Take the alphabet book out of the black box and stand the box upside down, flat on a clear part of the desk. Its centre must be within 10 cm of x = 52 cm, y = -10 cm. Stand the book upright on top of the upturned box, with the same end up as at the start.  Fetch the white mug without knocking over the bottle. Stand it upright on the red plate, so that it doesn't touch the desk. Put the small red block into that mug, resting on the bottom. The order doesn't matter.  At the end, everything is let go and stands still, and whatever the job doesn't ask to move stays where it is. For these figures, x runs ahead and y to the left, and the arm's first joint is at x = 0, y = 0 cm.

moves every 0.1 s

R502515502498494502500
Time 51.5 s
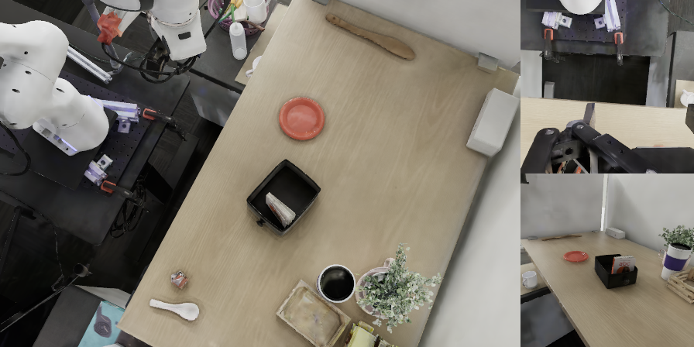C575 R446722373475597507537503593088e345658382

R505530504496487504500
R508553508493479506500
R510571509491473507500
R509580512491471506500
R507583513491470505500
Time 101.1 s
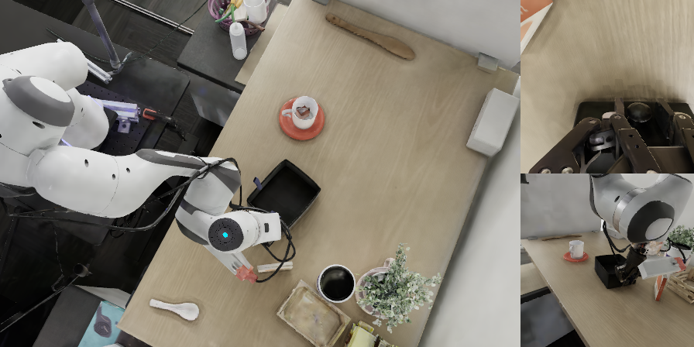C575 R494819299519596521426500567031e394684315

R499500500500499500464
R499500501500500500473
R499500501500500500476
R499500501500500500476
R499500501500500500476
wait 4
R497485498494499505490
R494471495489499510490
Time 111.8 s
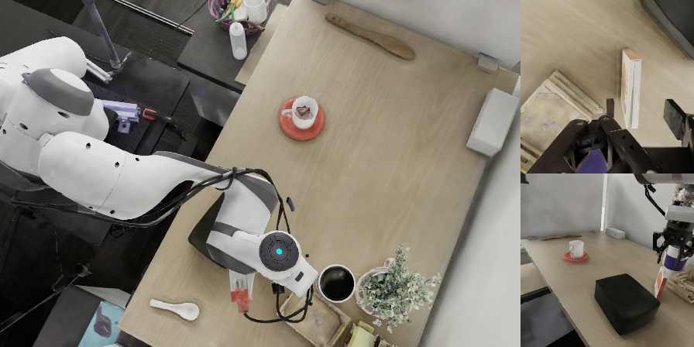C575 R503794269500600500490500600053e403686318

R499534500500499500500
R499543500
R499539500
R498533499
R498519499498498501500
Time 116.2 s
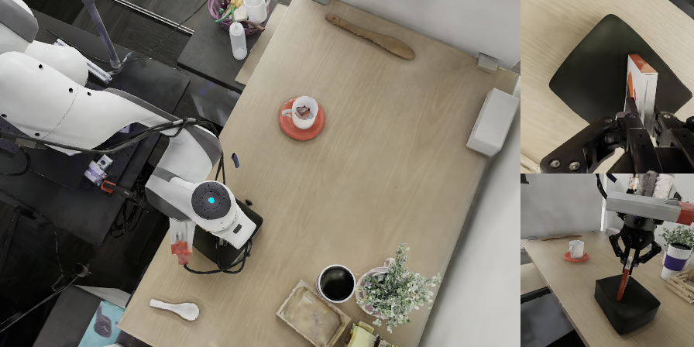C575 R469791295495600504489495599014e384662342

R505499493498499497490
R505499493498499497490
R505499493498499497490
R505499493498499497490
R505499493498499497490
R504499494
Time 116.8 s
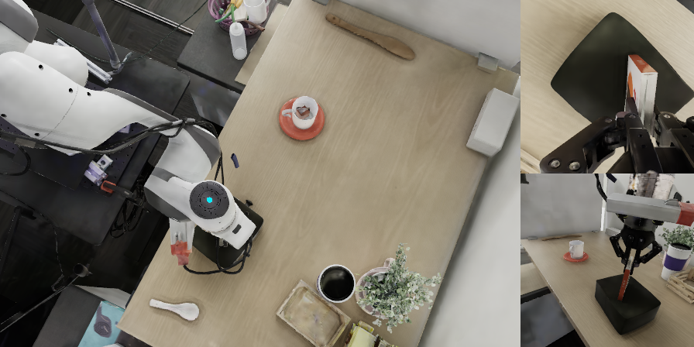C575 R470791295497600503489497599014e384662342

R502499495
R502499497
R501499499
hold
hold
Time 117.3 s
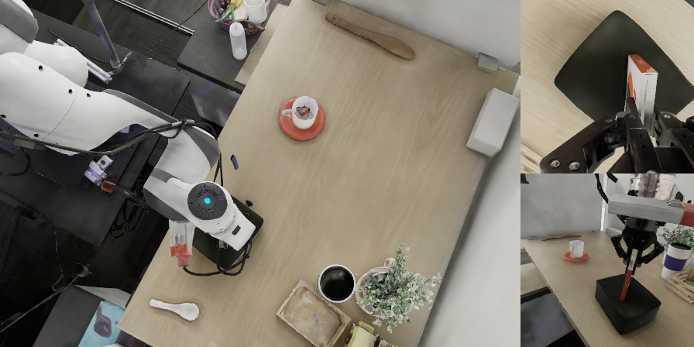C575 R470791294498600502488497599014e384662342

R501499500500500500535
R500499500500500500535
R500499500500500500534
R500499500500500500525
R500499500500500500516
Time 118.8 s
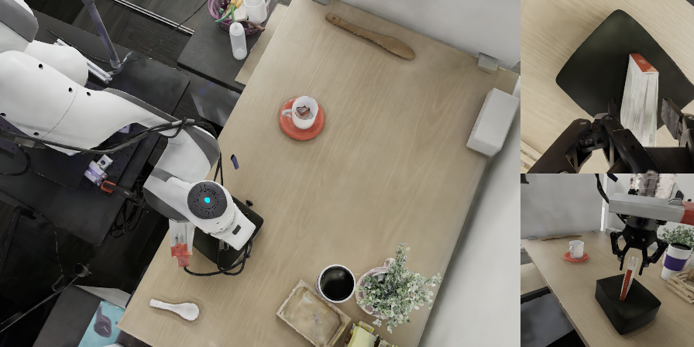C575 R471790293499600502488498599049e384662344

R500453501
R498442502
R498446503
R497455504
R496473504
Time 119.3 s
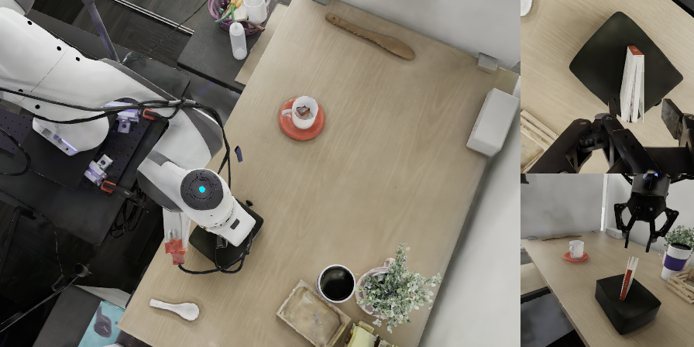C575 R471773293500600500488500599049e382658355

R496487504503500502500
R497496504503501502500
R498499504504501501500
R499500503504501501500
R499500503504501501500
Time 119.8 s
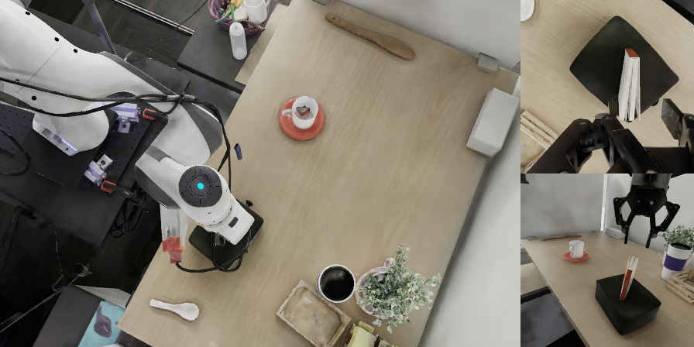C575 R470771293498600500488500599049e382658357

R501499502503500501500
R503499502
R504500501
R503501501
R502502500
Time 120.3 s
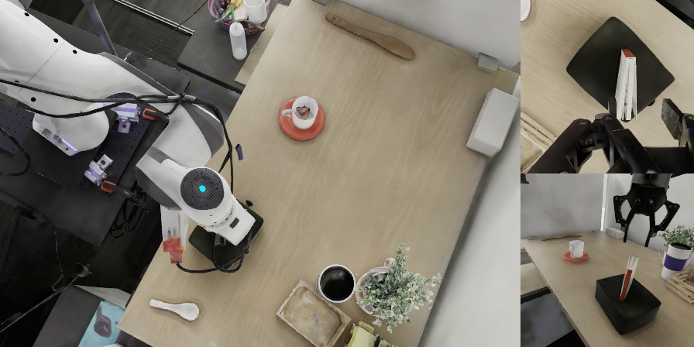C575 R470771294498600502488498599049e382658357

hold
hold
hold
hold
hold
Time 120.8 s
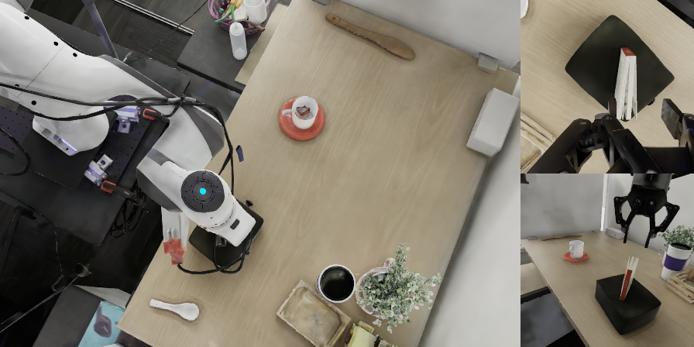C575 R471771294498600503488497599049e382658356

hold
hold
hold
hold
hold
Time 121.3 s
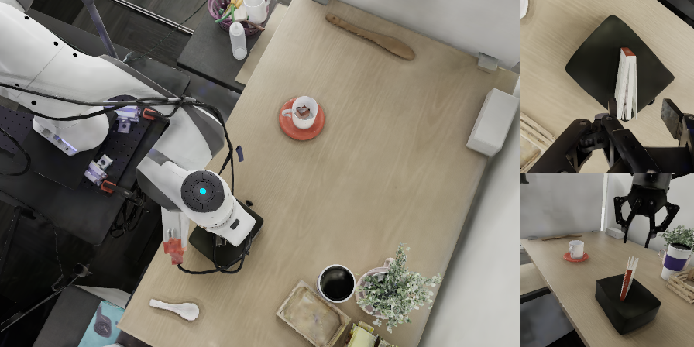C575 R471771294498600503488497599049e382658356

hold
hold
hold
hold
hold
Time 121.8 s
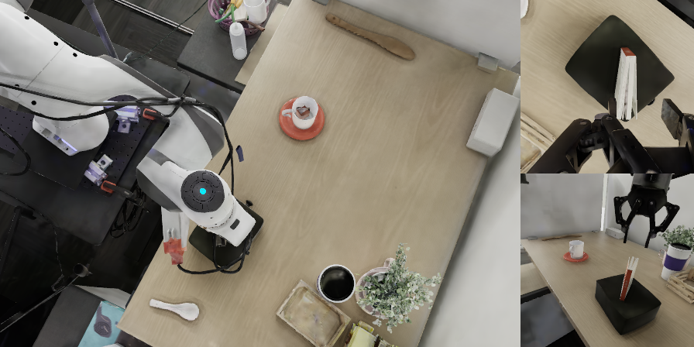C575 R471771294498600503488497599049e382658356

done
